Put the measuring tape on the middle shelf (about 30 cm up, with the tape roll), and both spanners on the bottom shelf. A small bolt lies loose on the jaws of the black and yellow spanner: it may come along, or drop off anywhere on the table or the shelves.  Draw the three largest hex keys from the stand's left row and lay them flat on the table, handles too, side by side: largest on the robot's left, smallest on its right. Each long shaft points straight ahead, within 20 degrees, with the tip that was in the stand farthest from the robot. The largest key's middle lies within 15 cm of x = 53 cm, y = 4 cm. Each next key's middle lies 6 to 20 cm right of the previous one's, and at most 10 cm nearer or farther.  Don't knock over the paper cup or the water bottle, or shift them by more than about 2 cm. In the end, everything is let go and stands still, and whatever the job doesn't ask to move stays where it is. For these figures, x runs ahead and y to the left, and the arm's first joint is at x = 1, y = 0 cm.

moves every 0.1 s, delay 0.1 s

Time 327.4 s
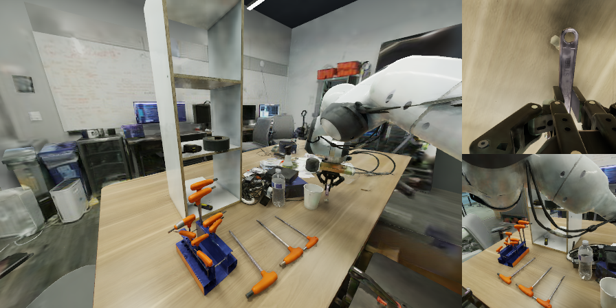C517 R637613448502600508411499546015e583499346

R492449465508469503490
R477452460509467505490
R455450455511466509490
R439447450513466512490
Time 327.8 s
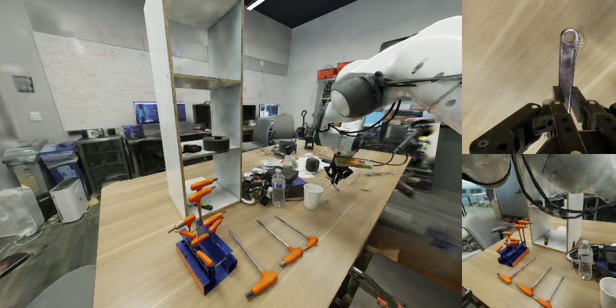C517 R638603442499599516401497514015e586484339

R424445445515467515490
R416444440517468516490
R410445437517471516490
R409447436518473516490
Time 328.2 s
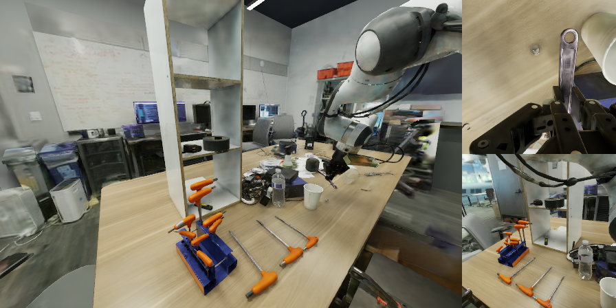C517 R620591432480594527403485481015e589467326

R408451437518475515490
R409455439519476514490
R409461443519478513490
R408466446519480512490
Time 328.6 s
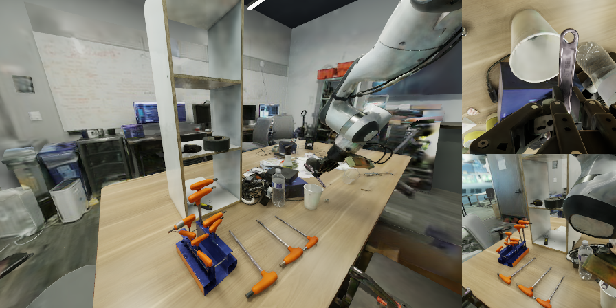C517 R598582422463586536412479458015e592456311

R408474452517483510490
R408481457516485508490
R408490464514488506490
R410498470513490505490
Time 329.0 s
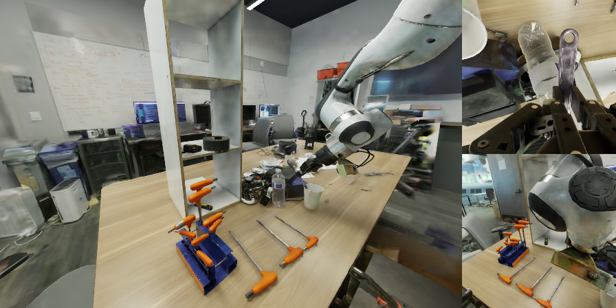C517 R568578411447573543423480439015e592451302

R413506479510493504490
R417513486508494503490
R421521496507495502490
R424526505507495502490
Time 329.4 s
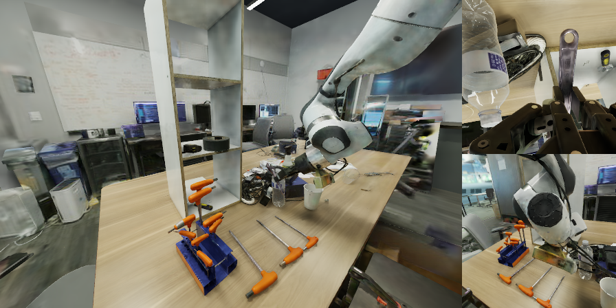C517 R546581406442567546427483434015e586453302

R427529515509495501490
R429530521510494501490
R432530526512493501490
R434529530513492502490
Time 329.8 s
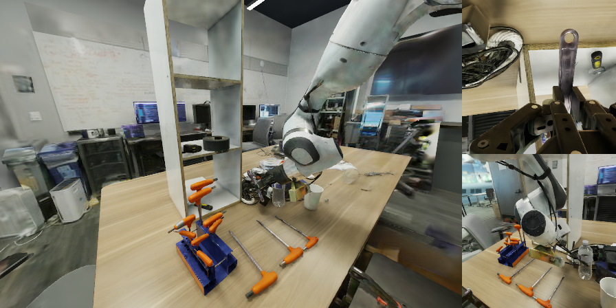C517 R523593409439563549430488429015e574461312

R441527532514492502490
R446524533514492502490
R456517530513493502490
R464511526511493502490
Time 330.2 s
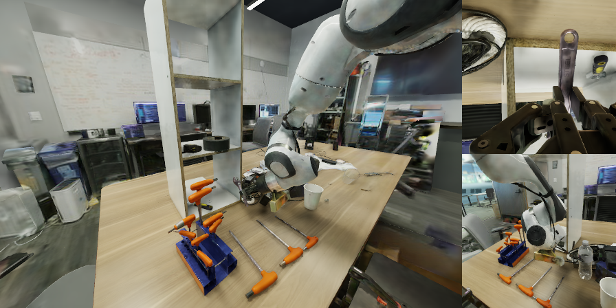C517 R510602416436557551434494425015e565471320

R475501518509495502490e477517501
R483492512507496502490e483507495
R488486507505497502490
R489482503504498502490
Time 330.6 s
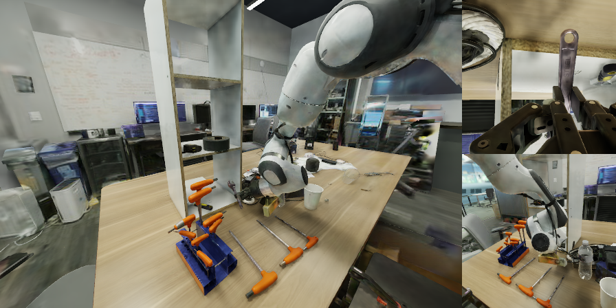C517 R505609421434555552437499422015e559478324

R490481502503498502490
R491482501503498503490
R492484499502499502490
R495488498
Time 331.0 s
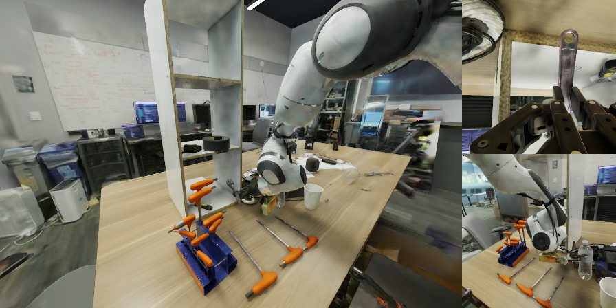C517 R503607422433553553438501421015e558478323

R498491497
R500494497
R503497496
R504500496
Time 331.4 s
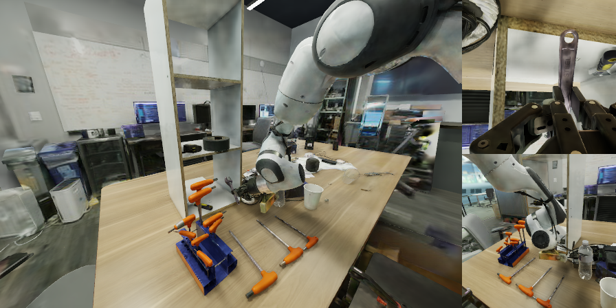C517 R501604422433552553438501421015e557477322

R503501496
R501501498
hold
hold
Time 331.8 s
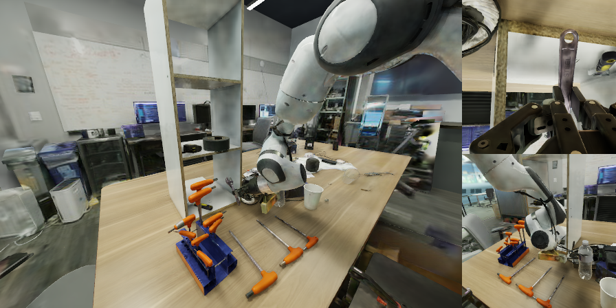C517 R502604421433552553438500422015e558477321

hold
R489501504
R479502507
R466504512
R456508517
R453515521e469534504
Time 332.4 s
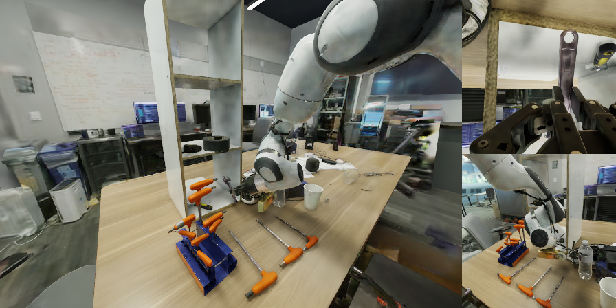C517 R496601422431550553439499421015e556478321

R453521523e466540505
R460527525499501497490
R467531527500501497490
R476533527500502496490
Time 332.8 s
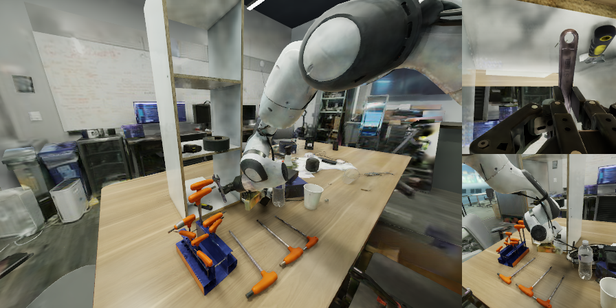C517 R484602425430549552440498420015e551483321

R483534527500502496490
R486534524500502496490
R487533522500502497490
R489534519500502497490
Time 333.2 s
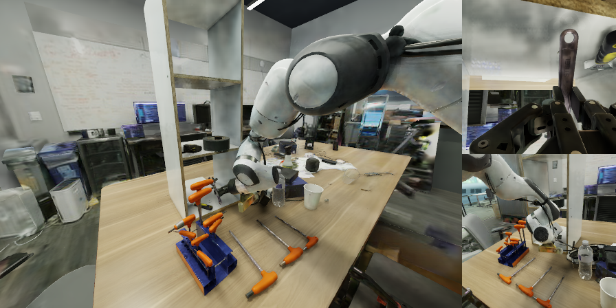C517 R478608429430550552440498420015e547491324

R491534517500502497490
R494535514500502497490
R497537511499502496490
R500538509499501496490
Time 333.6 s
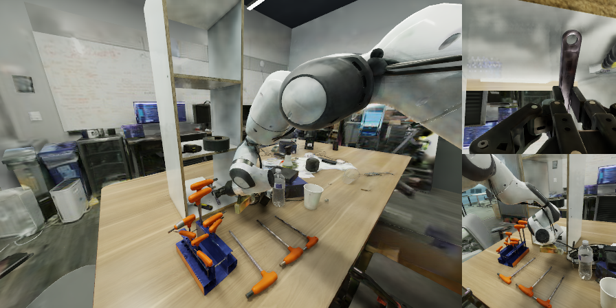C517 R475612432430548552439498421016e545497325

R502538507499501496490
R505534506499502496490
R506530505499502496490
R506526505499502496522
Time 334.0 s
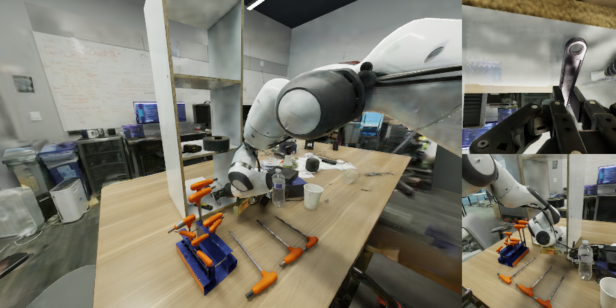C517 R474615433430549552439498421015e544501326

R505524505499501496522
R505522505499501496522
R502518505499501497514
R500511505500501498505
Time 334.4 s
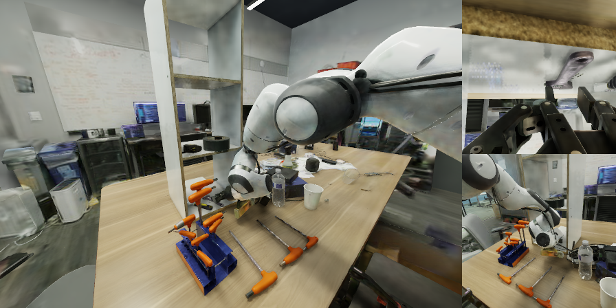C517 R475619433432551552439499421034e543503327

R499503504
R499498503
R499496501
R500496500
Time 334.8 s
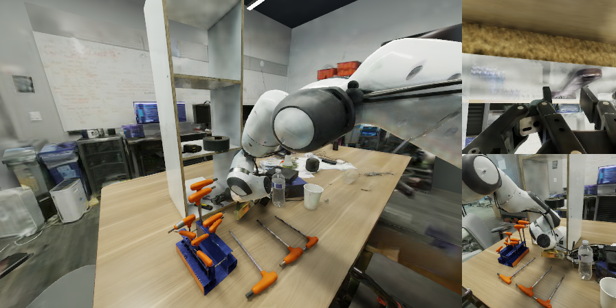C517 R475622434433552553438500421037e543506327

R501498498
R501499498
R501499498
R501499497
R501499497
R501499497
R501499497
R501499497
R501499497
R501498498
R500498498
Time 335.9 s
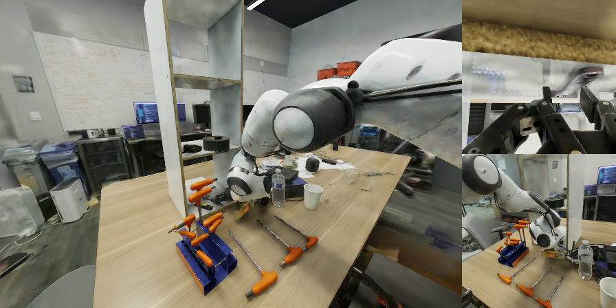C517 R475622434433552553438500422037e543506327

R500497499
R499497499
R499498499
hold
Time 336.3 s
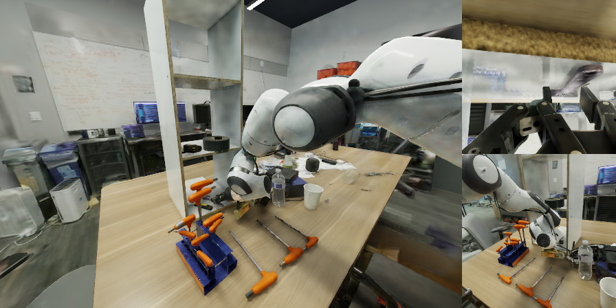C517 R475621434433552553438500422037e543505327

hold
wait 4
R505493496
R510485492
R519478484
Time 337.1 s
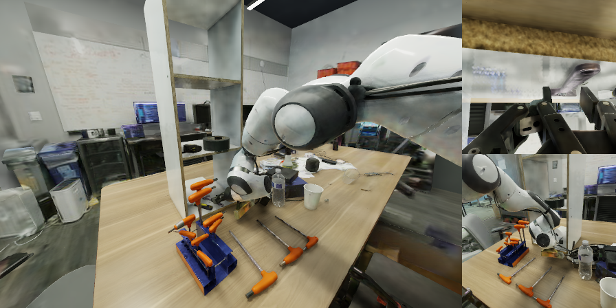C517 R476621434433552553438500422037e543503327

R526473478
R535472470499499500500
R542472464498499499500
R548470458494498495510e517443474
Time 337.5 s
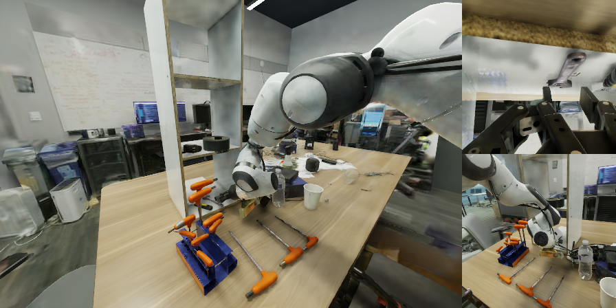C517 R483615428434553553437500422037e546494324

R550468453490497491510e521441471
R547466453486497488517
R543466454483499487509
R537466457484500486515
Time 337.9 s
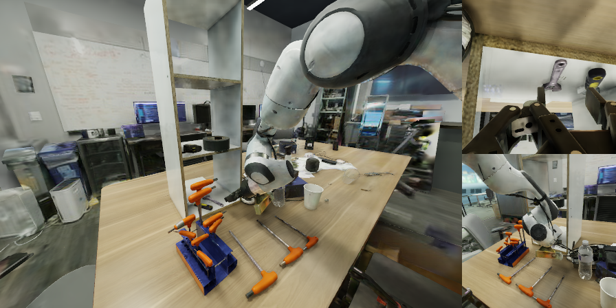C517 R499608415439566543441498420056e553478318

R533469460485501487508
R530472461487502487514
R530473461488503487508
R529474462490503487514
